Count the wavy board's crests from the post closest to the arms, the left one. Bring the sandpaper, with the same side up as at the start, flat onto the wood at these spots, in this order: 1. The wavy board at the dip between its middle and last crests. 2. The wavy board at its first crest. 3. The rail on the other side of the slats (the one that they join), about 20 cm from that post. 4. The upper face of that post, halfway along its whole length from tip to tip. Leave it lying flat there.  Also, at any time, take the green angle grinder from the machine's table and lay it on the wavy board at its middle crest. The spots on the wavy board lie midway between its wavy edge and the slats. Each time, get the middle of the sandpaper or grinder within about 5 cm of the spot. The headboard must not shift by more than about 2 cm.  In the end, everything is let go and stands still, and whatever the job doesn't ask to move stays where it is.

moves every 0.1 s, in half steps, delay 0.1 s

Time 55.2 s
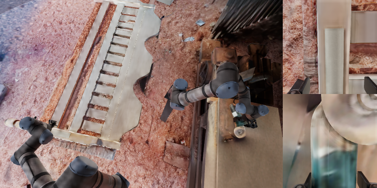C565 R720839337500600500400500502072 L336798305500600503520497598087

R502500511
R513492539500492500490
R529478584500484500490
R543462638500472500490
R553446697500460500490
R553430755500448500490
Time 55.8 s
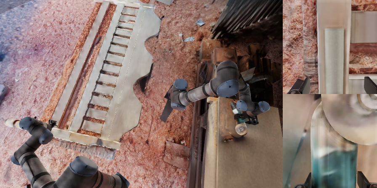C565 R723837346500600500400500496072 L336798305500600503520497598087

R538442712500456500490
R527434750500448500490
R509424788500440500490
R502438738499450502490
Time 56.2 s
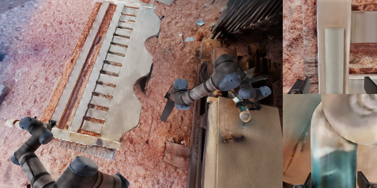C565 R729829374500600500403500476072 L336798305500600503520497598087

R480426781499442502490
R477446707499456502490
R452432756500446500490
R458448692500458500490
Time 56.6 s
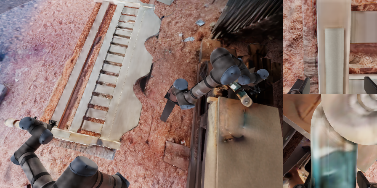C565 R728820406500600500411500455072 L336798305500600503520497598087

R428432745500446500490
R438448686500458500490
R401434734500444500490
R419450679500456500490
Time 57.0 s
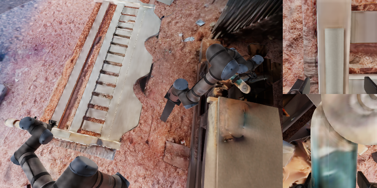C565 R722813432500600500421500438072 L336798305500600503520497598087

R378436719499444502490
R341424743499436502490
R361438698499446502490
R330430709500440500490
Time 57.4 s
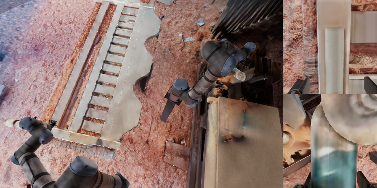C565 R709805459500600500437500422072 L336798305500600503520497598087

R370448647500456500490
R340442656500448500490
R317438655500444500490
R348452623500454500490
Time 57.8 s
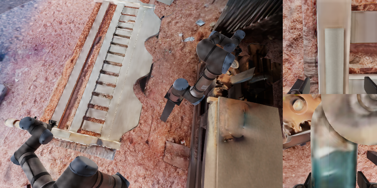C565 R691797480500600500456500410072 L336798305500600503520497598087

R332448617500452500490
R331452604500454500490
R332452593499454502490
R349458578499458502490
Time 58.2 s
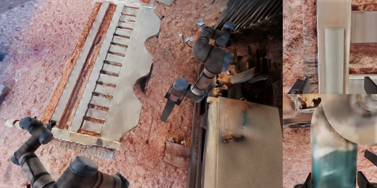C565 R671791496500600500475500403072 L336798305500600503520497598087

R383470555499468502490
R423480533500478500490
R456488519500488500490
R477494509500494500490
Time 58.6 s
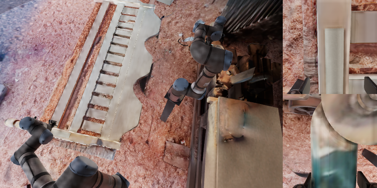C565 R655786503500600500489500401072 L336798305500600503520497598087

R489498502
R494500501
hold
hold
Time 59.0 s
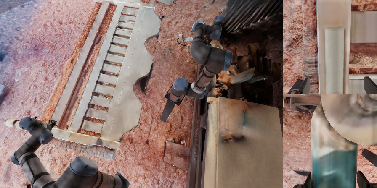C565 R653786504500600500491500400072 L336798305500600503520497598087

R492504504500498500490
R474506519500492500490
R441510538500482500490
R401516564501472498490
R356522585501458498490
R308530599501448498490
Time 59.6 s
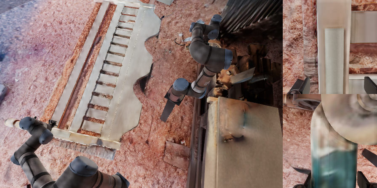C565 R647786508500600500498500400072 L336798305500600503520497598087

R262534604501436498490
R304528580501448498490
R274532574501442498490
R241536562501436498490
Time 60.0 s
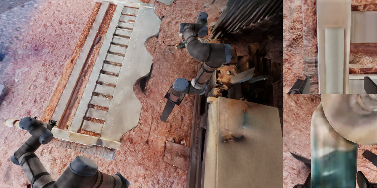C565 R622790520500600501521501402072 L336798305500600503520497598087

R288530545501448498490
R248534534501438498490
R216536514501430498490
R267530505501444498490
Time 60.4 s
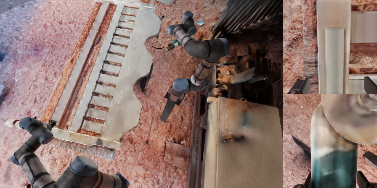C565 R594793527501600502544501410072 L336798305500600503520497598087

R231534484501436498490
R210538458503430499490
R265530461503442499490
R242534434503436499490
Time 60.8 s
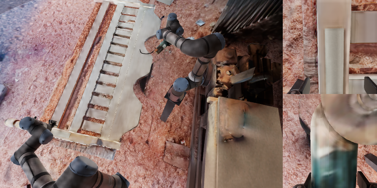C565 R561797526501600502566501425072 L336798305500600503520497598087

R234536409503432499490
R289528421501446498490
R278530397502442501490
R282532381503440499490
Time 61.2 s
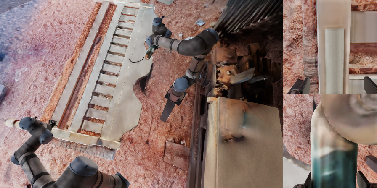C565 R534800518500600503582502443072 L336798305500600503520497598087

R279532362502438501490
R331526386502450501490
R346526385500454500490
R369522390500458500490
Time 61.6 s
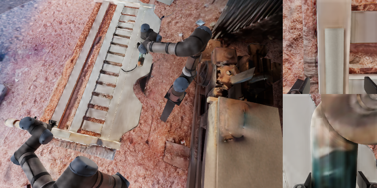C565 R506804503499600504594503466072 L336798305500600503520497598087

R386520397501464498490
R412516416501470498490
R442512443500480500490
R469508468500488500490
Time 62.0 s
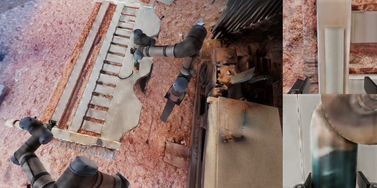C565 R492806491498600504598502481072 L336798305500600503520497598087

R484506485
R493504493
R497504498
hold
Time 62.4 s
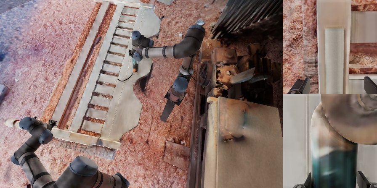C565 R489807488498600504599503485072 L336798305500600503520497598087

hold
R500514500
R501526503
R501536503
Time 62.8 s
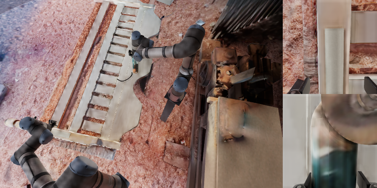C565 R489807488498600504599503485072 L336798305500600503520497598087

R501536503
R501532503
R501524503
R501516503
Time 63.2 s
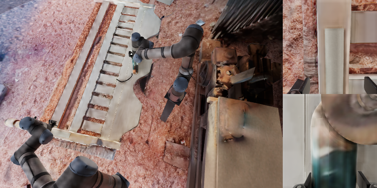C565 R489811488498600504599503485072 L336798305500600503520497598087

R502510501500502500516
R502504501500502500516
R502502501500502500516
R502500501500502500516
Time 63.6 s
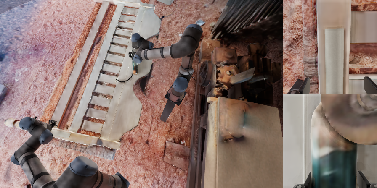C565 R489813488498600504599503485075 L336798305500600503520497598087

R503488499500500500511
R503476499
R503464499
R503456499
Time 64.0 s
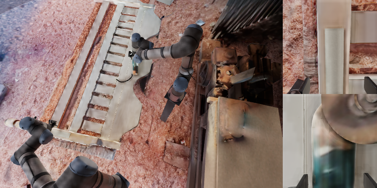C565 R489812488498600504599503485088 L336798305500600503520497598087

R503452499
R503450499
R503460499
R503460499
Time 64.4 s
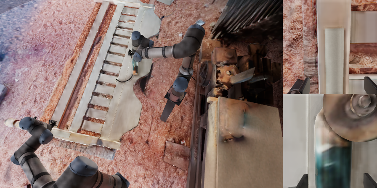C565 R489807488498600504599503485088 L336798305500600503520497598087

R501460498
R502456497
R502452497
R502450497
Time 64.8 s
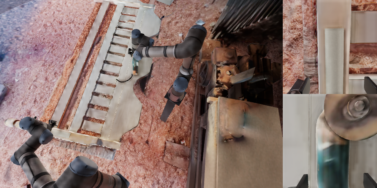C565 R489802487498600504599503485088 L336798305500600503520497598087

R502450497
R501458498
R501470498
R501482498
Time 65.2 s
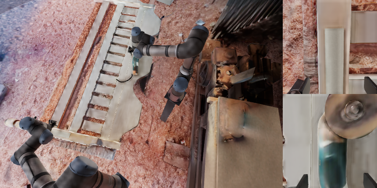C565 R489796487498600504599503485088 L336798305500600503520497598087

R501490498
R501496498
hold
hold
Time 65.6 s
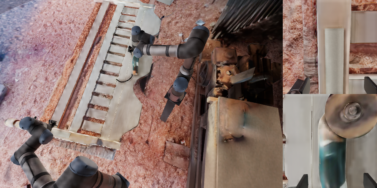C565 R489794487498600504599503485088 L336798305500600503520497598087

hold
hold
hold
hold
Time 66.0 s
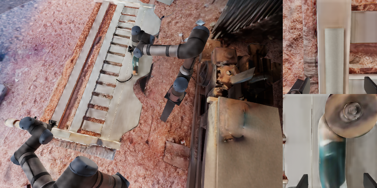C565 R489794487498600504599503485088 L336798305500600503520497598087

hold
hold
hold
hold
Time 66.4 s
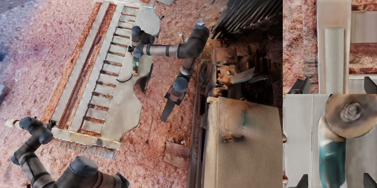C565 R489794487498600504599503485088 L336798305500600503520497598087

hold
hold
hold
hold
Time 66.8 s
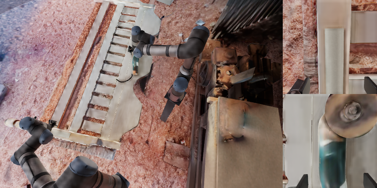C565 R489794487498600504599503485088 L336798305500600503520497598087

done
